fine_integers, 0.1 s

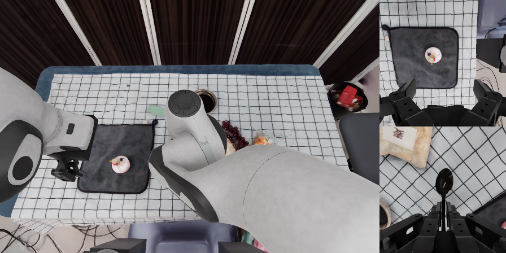R 434 7 145, 10 5 -99, -75 66 -4, 8. L 325 252 309, -2 0 -100, -100 1 2, 85. Camera 191 -25 842, 39 1 -92, 3 -100 1
43374,702,14507,-12445,27652,154,777,32539,25228,30885,22054,-22232,-203,8494

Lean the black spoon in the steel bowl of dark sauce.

47362,410,14684,-12405,27653,729,8,32537,25229,30882,22054,-22231,-204,8493
